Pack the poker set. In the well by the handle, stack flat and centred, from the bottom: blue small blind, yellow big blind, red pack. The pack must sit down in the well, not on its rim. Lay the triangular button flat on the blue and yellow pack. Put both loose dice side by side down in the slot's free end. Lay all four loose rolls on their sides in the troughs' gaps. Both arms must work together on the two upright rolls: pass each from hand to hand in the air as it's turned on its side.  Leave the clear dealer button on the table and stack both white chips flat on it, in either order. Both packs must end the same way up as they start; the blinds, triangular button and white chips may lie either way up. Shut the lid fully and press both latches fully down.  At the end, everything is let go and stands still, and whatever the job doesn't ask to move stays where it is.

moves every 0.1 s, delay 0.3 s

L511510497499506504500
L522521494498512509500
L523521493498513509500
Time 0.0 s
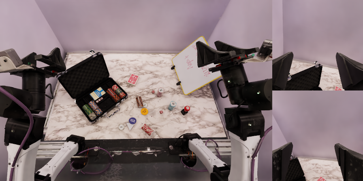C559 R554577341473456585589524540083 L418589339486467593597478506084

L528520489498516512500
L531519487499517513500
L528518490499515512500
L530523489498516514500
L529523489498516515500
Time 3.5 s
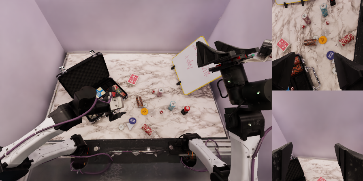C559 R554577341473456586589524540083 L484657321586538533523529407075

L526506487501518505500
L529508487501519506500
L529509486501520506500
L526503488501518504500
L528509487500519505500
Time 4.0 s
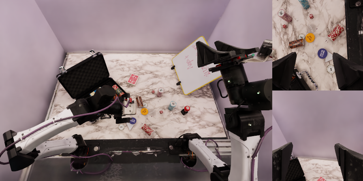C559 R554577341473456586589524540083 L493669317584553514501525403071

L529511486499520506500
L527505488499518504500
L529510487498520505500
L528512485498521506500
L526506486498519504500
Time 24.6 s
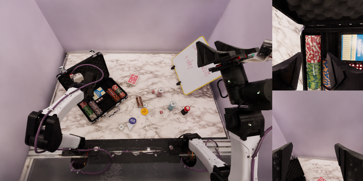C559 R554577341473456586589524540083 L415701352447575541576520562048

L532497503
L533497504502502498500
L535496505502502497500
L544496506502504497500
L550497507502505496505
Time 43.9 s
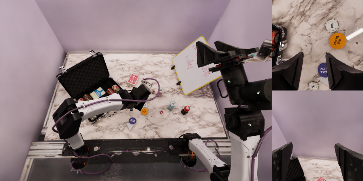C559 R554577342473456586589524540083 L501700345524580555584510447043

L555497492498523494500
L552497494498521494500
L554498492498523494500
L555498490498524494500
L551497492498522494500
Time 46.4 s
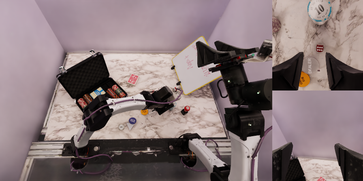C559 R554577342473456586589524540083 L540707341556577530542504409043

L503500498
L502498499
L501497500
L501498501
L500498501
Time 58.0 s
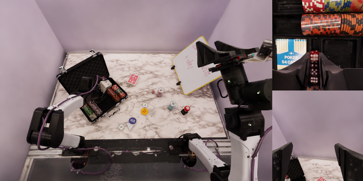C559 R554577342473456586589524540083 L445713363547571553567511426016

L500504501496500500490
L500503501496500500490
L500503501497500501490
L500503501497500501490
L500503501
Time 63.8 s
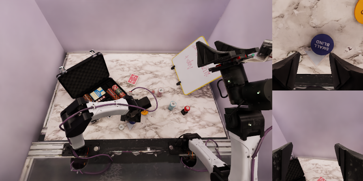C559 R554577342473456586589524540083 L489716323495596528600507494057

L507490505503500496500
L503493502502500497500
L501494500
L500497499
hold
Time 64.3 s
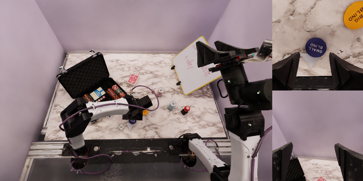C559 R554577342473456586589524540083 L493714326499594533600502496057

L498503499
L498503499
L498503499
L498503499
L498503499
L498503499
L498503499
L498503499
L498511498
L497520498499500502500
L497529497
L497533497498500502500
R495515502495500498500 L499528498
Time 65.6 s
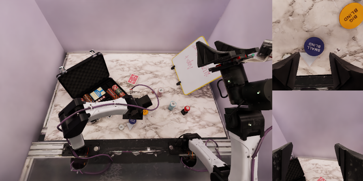C559 R554577342473456586589524540083 L493712326501594534600500496057

R491529504489500496500 L501520499
R488541506485501495500 L503513500
R490552509481504493500 L502511500
R493557511479506492500 L499512498
R496557512479507491500 L497513497
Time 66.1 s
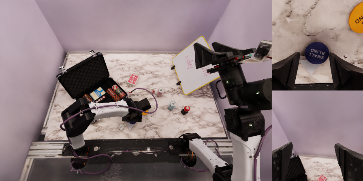C559 R551579341470459586588524542083 L492720325500594534600501496057

R497557512480508491494 L497511497
R496558511480507490494 L498510497
R494557510480506490495 L498509498
R494556510480506490500 L498509498
R492557510480505491500 L497509497
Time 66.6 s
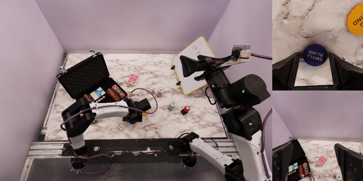C559 R545596343467480592589526537080 L493721326501594534600500496057

R490558510479505491500 L497508497
R490559509479504492500 L498505498
R489557508479504492500 L498505498
R490556507480504493500 L498505498
R489555505480503493494 L498505498499500501480
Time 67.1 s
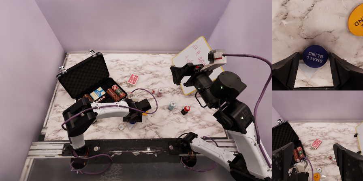C559 R541614345469504595593523529078 L493722326501594534600501496057

R489556505480503493494 L498505498499500501480
R490553504480503494495 L497505498499500502484
R489553503480503494500 L497504497498500502491
R489554502480503494500 L497504497499500502491
R489553501481502494500 L497504497499500502491
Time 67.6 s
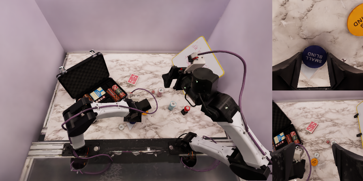C559 R535632348472529592595521523072 L493722326501594534600500496047

R488554501480502493500 L497490498
R488552500481501494500 L496476498
R488549499481501495500 L496465498
R487550498481501495494 L492454504500499500490
R487551498480501495494 L489446511503497498490
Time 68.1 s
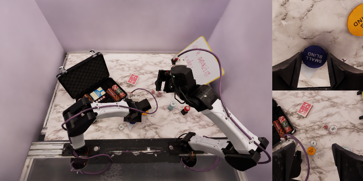C559 R530652351479552583598515516072 L493722326500594534600501496047

R488551498480501495495 L483443515505496497490
R488552497480501494500 L474448522506495496490
R488551497480501494500 L467455528508494496490
R489549496481501494500 L462464531509495498490
R489549497480502494495 L457473531509495499490
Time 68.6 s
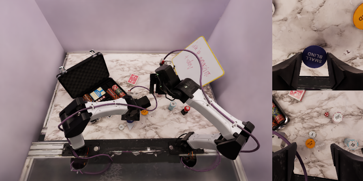C559 R525669353483570569599511512066 L488713325496595532600505498047

R489547497481502495495 L455479530510495500490
R489544498481502495500 L457481530510495500490
R488540499482502496500 L460480534512495499490
R488537501482502496500 L463479537514496497490
R488535502483503496500 L463481537514496497490
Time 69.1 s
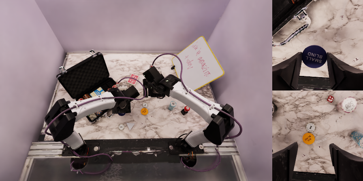C559 R520689352491586550599504510062 L474707334493593535600505509047

R491535500486503497500 L463484537514496498490
R495533498489502498500 L466485536514497498490
R498528498492502499500 L470487535513498498490
R498522500495502500500 L476486530512499498490
R500516499496502500500 L485489526512500498490
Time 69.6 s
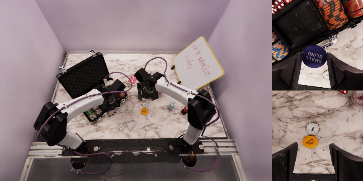C559 R515706353498595531600499509062 L458707343489591540598504518047

R502510497497502499500 L492492521511501498490
R504506496498502499500 L495494518510501498490
R505505495498502499500 L495493518510501497490
R506505495497502499500 L496492518510500497490
R506505495497502499500 L496492517509500497490
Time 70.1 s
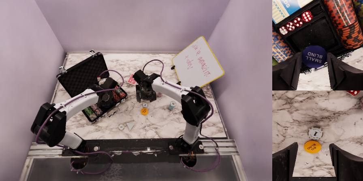C559 R513711354498596528600499509062 L450711348487589543598504521047

R505503496498502499500 L498491516509500497490
R504502496 L498491517509500498490
R503501497 L498492516508500498490
R502500498 L498490515507500498490
R502500498 L498489514507500498490
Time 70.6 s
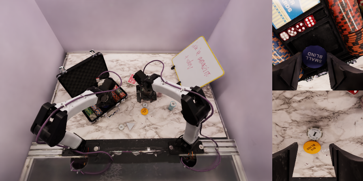C559 R514712353498596527600500508062 L448714350487588545598503522047

R502499498 L499488512506500498490
R502499499 L500489511506501499490
L500488511506501499490
L500488511506500499490
L500488510505500499490
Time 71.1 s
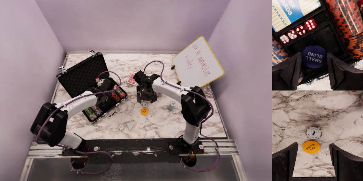C559 R514713353499597526600499507062 L448714351487588546598502522047

L499489509505500499490
L500490507504500499490
L501490506504500499490
L501493504
L501496503
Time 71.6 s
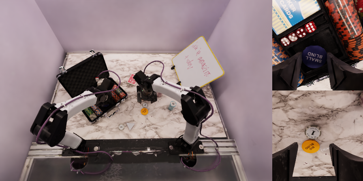C559 R515713352500597526600499507062 L448714352488587548598502521047

L501498502
L501498502
L502498502
L502499501
hold
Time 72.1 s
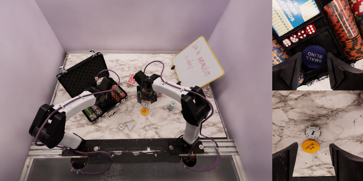C559 R515713352500597526600499507062 L447712353488586550598501521047

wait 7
R499508501 L499510499499500500490
R498517502 L499519499498499499490
R497526503501500501500 L499526499
R497532504501500502500 L499534496497500500490
R497529504 L498528494496500500490
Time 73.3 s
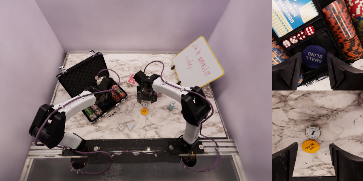C559 R515713352500597526600499507062 L448711354489585551598500521047

R496525504 L498519495
R496521503 L499510497
R496520502 L499509496
R498519500499499499484 L498510494
R498517499498499499484 L497510493497500500490
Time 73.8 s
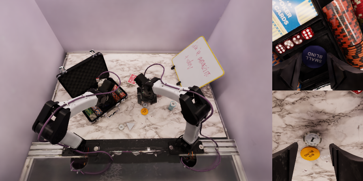C559 R515719353498596528600501506062 L448717355489585551598500521047

R499515498498499499488 L497510493497500500490
R499514498 L498507495
R500515497498499498500 L500504498
R500515497497499498500
R500513497497499498483
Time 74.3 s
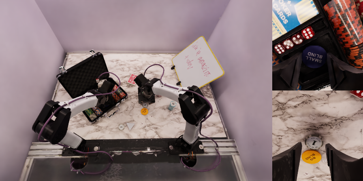C559 R514720354497595530600502506046 L448719354489586550598500521047

R499508498498499499483
R499502499500500500487
R499501499500500500490
R499501499500500500491
R499501500500500500491
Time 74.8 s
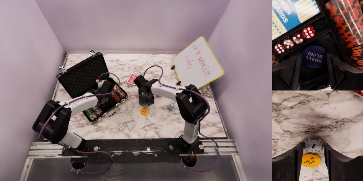C559 R514723354498596527600500506039 L448719353489586550598500521047

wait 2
R501486500
R501471499
R501461498
R510458488
R517460482
R522465476
R522474476
R518489479
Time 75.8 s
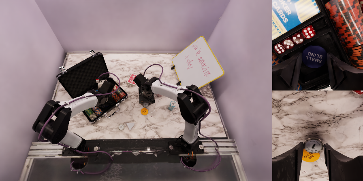C559 R515719352499596526600499506039 L448719353489586550598500521047

R515498483
R512501485
R508498491
R504494496503500503490
R503493498504500503490
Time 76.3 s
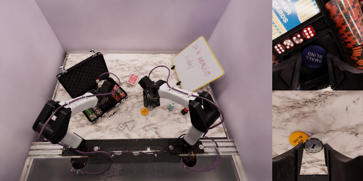C559 R522715344500597526600498507039 L448719353489586550598500521047

R502494498503500503490
R503494497503500503490
R502493498503500503490
R501491499503500503490
R499489502503500503490
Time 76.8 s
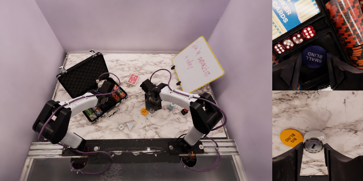C559 R525718341500597525600498507039 L448719353489586550598500521047

R499489503503500502490
R500489502502500502490
R500490501
R501493501
R501496500
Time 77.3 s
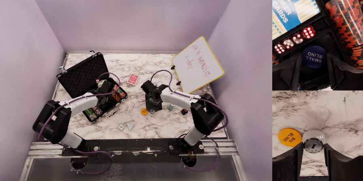C559 R525718341499597526600499507039 L448719353489586550598500521047

hold
hold
hold
hold
R499499502
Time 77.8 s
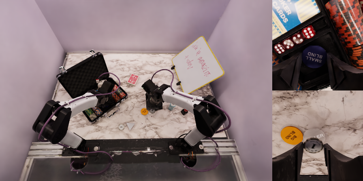C559 R525716341498596527600500507039 L448719353489586550598500521047

R498499503
R498499502
R498500502
hold
hold
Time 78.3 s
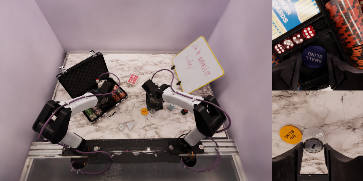C559 R525716341498596527600500507039 L448719353489586550598500521047

hold
R499506501501500500490 L500500500500500500514
R499509502 L500500500500500500509
R499512502 L500500500500500500507
R500512501 L497500498
R502514500 L497501498
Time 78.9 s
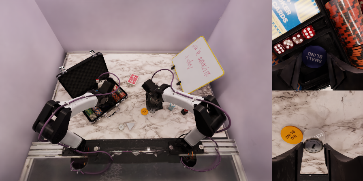C559 R525716341498596527600501507039 L448719354490586550598500521053

R503515498 L498500498
R504518496 L498500498
R505517496 L498500498
R505514496 L498500498
R505511496 L498500498
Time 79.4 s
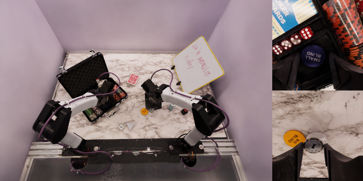C559 R523718343496596529600502507039 L448719354490586550598499521056

R505510496 L498500498
R505510495 L498500498
R505508496 L498500498
R503504498 L498500498
R501502500 L498500499
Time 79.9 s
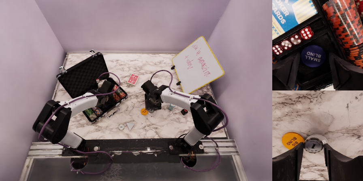C559 R524720342497596529600501507039 L448719354490586550598499521056

L498500499
L498500499
L498500499
L498500499
hold
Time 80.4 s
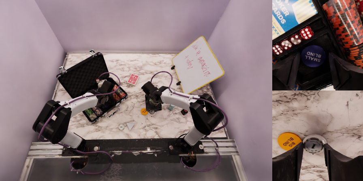C559 R524721342497596528600501507039 L448719354490586550598499521056

hold
hold
hold
hold
R501500500501500499514 L501485500
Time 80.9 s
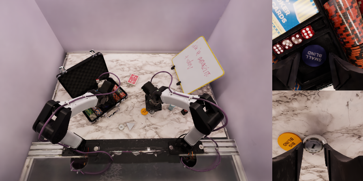C559 R524722342497596528600501507039 L448719353489586550598500521056

R501500500501500499509 L501470500
R501500499501500500507 L502457501
L515449504502496497500
L525447502502493495500
L532453498500490495500
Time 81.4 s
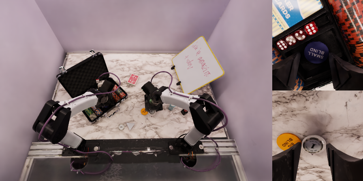C559 R525722342498596528600500507049 L447718351487588546598503521056

R500484500 L539467492498488495506
R502469500 L542480488496486496506
R503456500 L542488488495485496500
R511449503 L544490489495484496500
R521450505 L545490491496482495500
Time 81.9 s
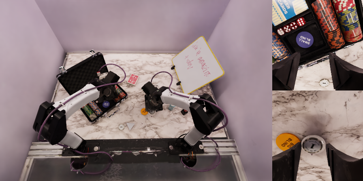C559 R525722341499596528600500507048 L456701352487589544596499529058

R534457501 L547491491497482494500
R527468499 L535493492498486495500
R526470498498497500500 L535494490498486494505
R527470499498496501500 L539494490497485494505
R534467501499497502500 L549494489496484493500
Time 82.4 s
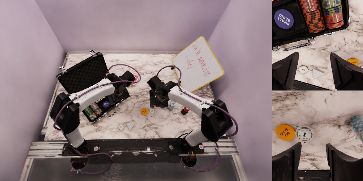C559 R533708343499595530600499504048 L472700349483593533589501545061

R526470501500497503500 L544496489496488493500
R525468501500496503500 L540498487495487493500
R525469500499495503500 L537498486495486493500
R531467501499496503500 L544497487495485492500
R525471500500497503500 L538498487496488493500
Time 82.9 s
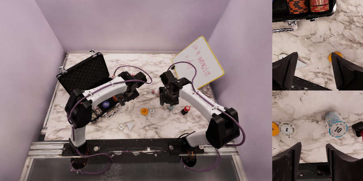C559 R546701343501596529600498503048 L485700347481595526581500558065

R512477498500495503500 L539504485495489494500
R500484497500494503500 L539507485495488494500
R495488499500495503500 L543509486495489494500
R494488501501497503500 L539510486495490494500
R494488502502498504500 L530511487496493495500
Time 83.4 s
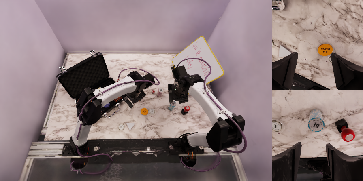C559 R556695344501596528600498503048 L496702345482597518571500570065

R494488502502498504500 L522510490497494495500
R495489503502498503500 L518509492499496495500
R496493501 L518509493499497495500
R498496500 L518508493500498495500
L517510493500499495500
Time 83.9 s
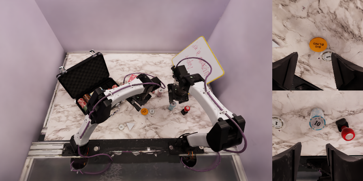C559 R555693344499596528600499506048 L505708343482598511563503577065

L517511493500500495500
L516511493500500495500
L517511493500500496500
L515509494500500496500
L514506494500501496500
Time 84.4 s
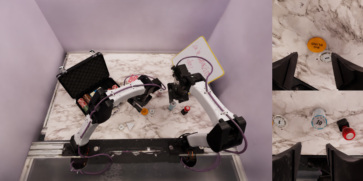C559 R555691344497596528600501507048 L507710342483598510561503580065

L513503494500501496500
L512502494500501496500
L512501494500501496500
L512501494500501496500
L510501494500501497500
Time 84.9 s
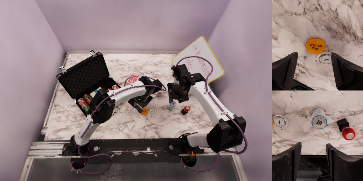C559 R555691344497596528600501507048 L508713342483598510560503580065

L507501496
L503500498
hold
hold
hold
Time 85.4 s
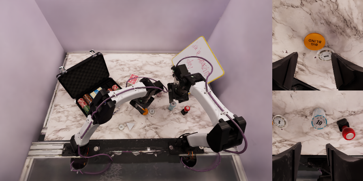C559 R555691344497596528600501507048 L511713341486599510561501579065

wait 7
R495502512501493500500 L499507500
R489503523502485500500 L498515500
R484504534503479501507 L499522500
R480507538502474501507 L501524501
R477508538502472502509 L505518503
R476507538503470502505 L506514504
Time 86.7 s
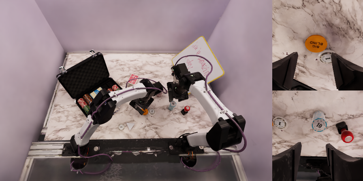C559 R554691347497595529599500512048 L510716340485598509561502579065

R475506538503469502507 L506509505
R475506537503469502505 L504509504
R475507536502469503507 L502508502500500499490
R476509533502469503500 L502507501500500500490
R479520527501474503500 L502505501500500500475
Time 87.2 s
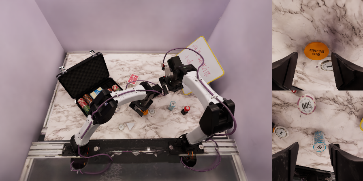C559 R548693362488595530592499540060 L510721340486599509561501579065

R482531521501479502500 L502505501500500500482
R486528511500486502500 L502505501500500500487
R489520505500491502500 L501505501499500500495
R492515498498494502500 L500490501
R493513496497496502500 L500475501
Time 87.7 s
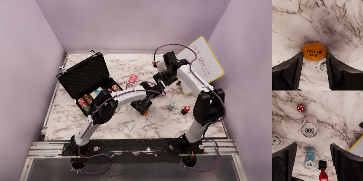C559 R542697374479593529577497564065 L511721340487599510561500580041

R494513494496496502500 L500464500
R494513493496497502500 L492454501500501500500
R495512493496497502500 L480451501499502501500
R496510494496498501500 L472451501499503501500
R498505497 L463448505500504499500
